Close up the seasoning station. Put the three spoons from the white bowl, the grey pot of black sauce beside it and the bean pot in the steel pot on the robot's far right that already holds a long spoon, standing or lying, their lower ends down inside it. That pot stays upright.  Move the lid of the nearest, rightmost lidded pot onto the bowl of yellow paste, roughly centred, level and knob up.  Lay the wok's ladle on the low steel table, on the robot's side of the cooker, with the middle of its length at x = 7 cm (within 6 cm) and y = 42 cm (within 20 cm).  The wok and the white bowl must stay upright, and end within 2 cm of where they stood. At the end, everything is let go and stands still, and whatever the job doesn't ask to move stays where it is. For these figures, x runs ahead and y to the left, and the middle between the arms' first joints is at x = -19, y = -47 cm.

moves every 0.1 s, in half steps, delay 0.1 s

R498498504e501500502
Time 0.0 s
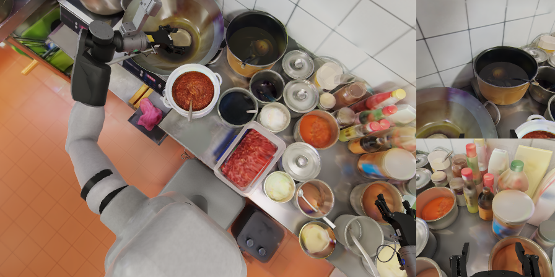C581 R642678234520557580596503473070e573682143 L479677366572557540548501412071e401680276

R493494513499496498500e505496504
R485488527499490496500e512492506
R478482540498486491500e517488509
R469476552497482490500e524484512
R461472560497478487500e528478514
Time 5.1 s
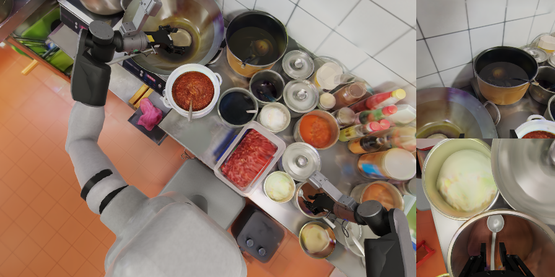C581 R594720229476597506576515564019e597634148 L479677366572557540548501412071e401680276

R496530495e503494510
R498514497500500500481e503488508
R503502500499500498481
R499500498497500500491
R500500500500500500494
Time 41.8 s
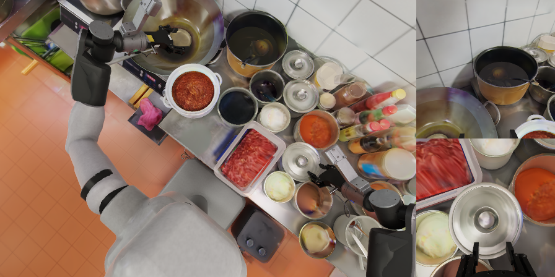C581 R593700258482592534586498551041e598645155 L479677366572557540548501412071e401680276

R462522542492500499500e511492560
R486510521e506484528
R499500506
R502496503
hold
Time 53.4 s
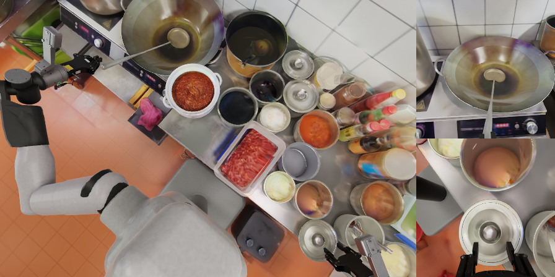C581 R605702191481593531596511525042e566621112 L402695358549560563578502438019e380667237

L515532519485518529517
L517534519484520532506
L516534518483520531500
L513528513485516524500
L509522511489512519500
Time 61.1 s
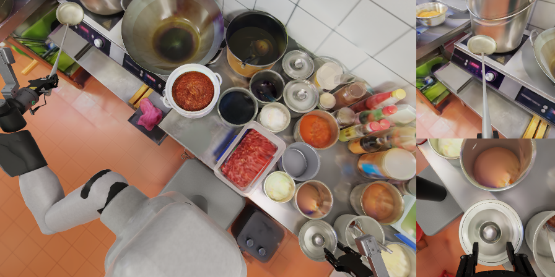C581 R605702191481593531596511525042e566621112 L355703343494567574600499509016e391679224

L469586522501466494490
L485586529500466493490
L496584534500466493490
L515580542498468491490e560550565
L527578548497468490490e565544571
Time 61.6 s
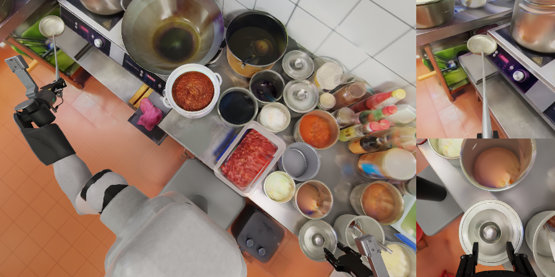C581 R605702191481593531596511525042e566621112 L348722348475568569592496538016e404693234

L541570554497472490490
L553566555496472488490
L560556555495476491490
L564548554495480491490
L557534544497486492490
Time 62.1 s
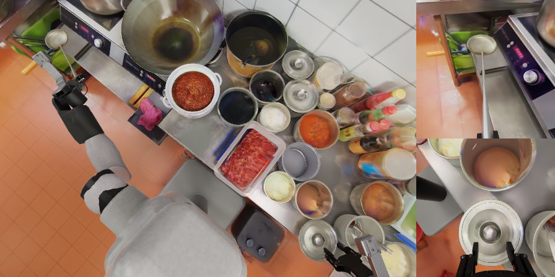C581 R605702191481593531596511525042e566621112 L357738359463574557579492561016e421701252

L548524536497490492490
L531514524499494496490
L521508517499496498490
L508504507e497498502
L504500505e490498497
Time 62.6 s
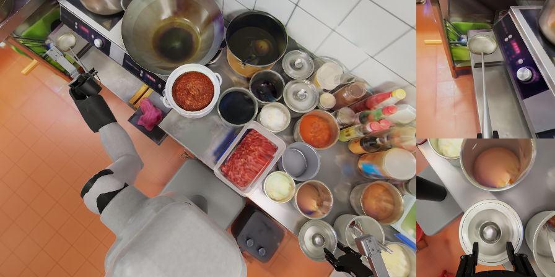C581 R605702191481593531596511525042e566621112 L366743365463576553573490567016e430701261

hold
hold
hold
hold
hold
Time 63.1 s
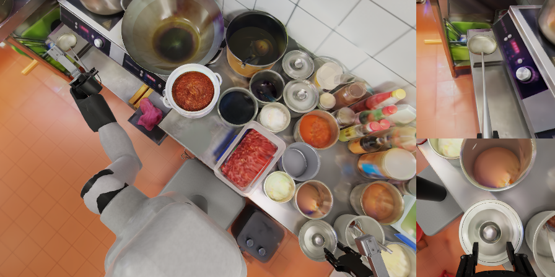C581 R605702191481593531596511525042e566621112 L366743366462576552574490567016e429701261

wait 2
L503508500
L504514502
L511534504
L515548506502500499490
L521560504
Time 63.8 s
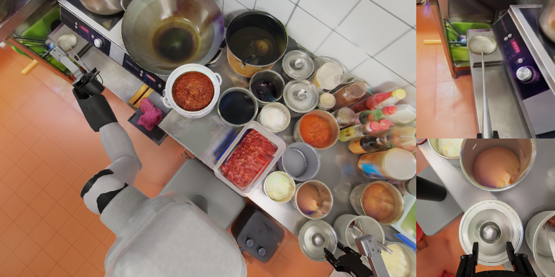C581 R605702191481593531596511525042e566621112 L367747367462576553573490567016e429701261

L521564501500498497490
L527568499502498496490
L530570500503498498490
L533580497502500496490
L535586496501500494490
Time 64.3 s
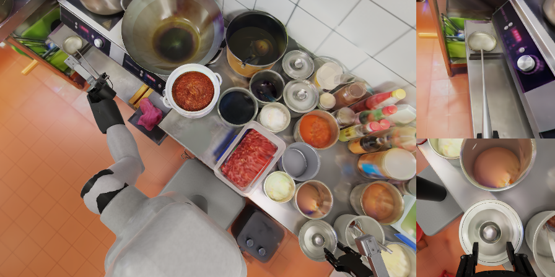C581 R605702191481593531596511525042e566621112 L372764368461574555572486568017e432701261

L532586498501498494490
L532586503504498495490
L528582506504498495490
L525578506501498494490
L523566507501498494490
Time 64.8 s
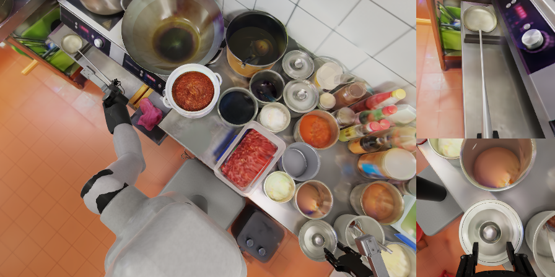C581 R605702191481593531596511525042e566621112 L377782370462572558569481570016e432700265

L520556507
L515540503
L513526500500500497490
L510514500500500497527
L509510498499500498527
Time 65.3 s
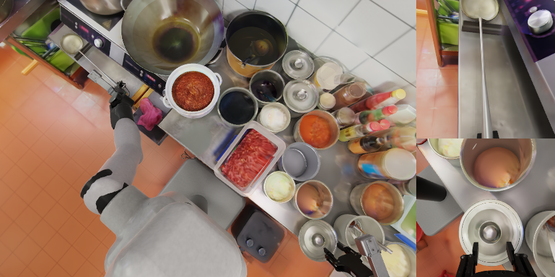C581 R605702191481593531596511525042e566621112 L379790371462572558568479570018e431697272

L506504498499502498522
L508506497499502498505
L506506495
L509508495
L508506497
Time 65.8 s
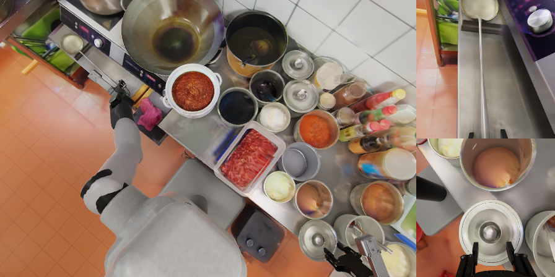C581 R605702191481593531596511525042e566621112 L379790371463572558568479570041e432697271

L503504498
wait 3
L504486492
L506472488
L501446484
L498426481
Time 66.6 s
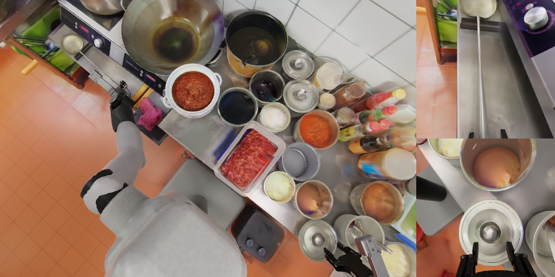C581 R605702191481593531596511525042e566621112 L382786369464573558569480569041e434700266

L489414483
L483414488
L474410492
L471410495
L470426498
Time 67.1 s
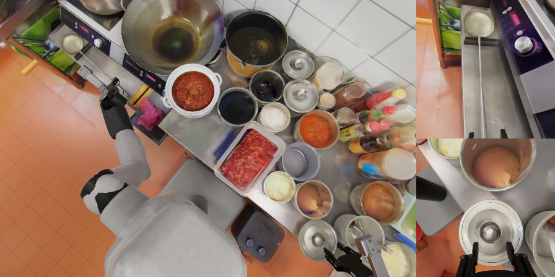C581 R605702191481593531596511525042e566621112 L379768366464573558569479569041e437703257

L474442500
L484470499
L491484502
L496496501
L497496500
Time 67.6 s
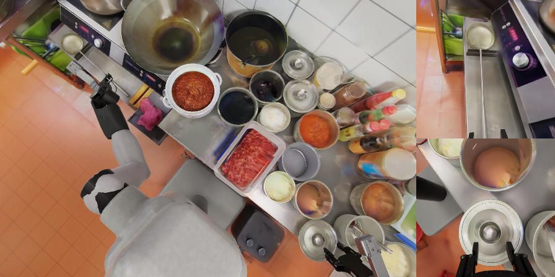C581 R605702191481593531596511525042e566621112 L376759365463572558569479569041e436703256

L497496500
L497496500
hold
hold
hold
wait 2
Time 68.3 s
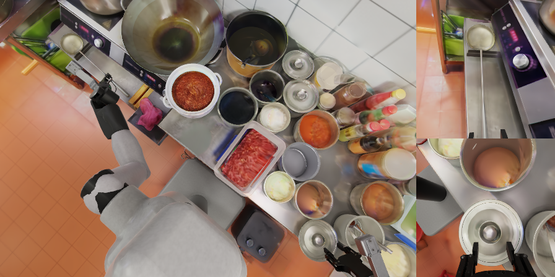C581 R605702191481593531596511525042e566621112 L375758365463572558569479570041e436703256

hold
hold
hold
hold
hold
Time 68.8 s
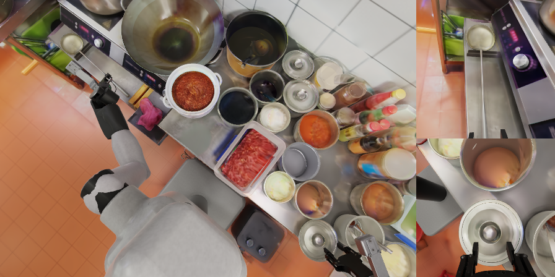C581 R605702191481593531596511525042e566621112 L375758365463572558569479570041e436703256

hold
hold
hold
hold
hold
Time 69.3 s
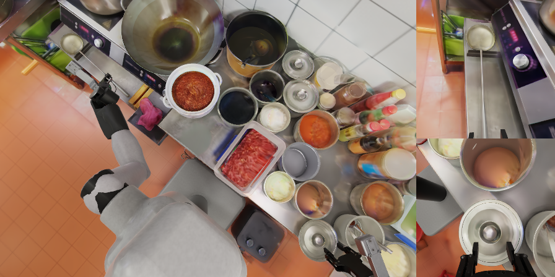C581 R605702191481593531596511525042e566621112 L375758365463572558569479570041e436703256

done
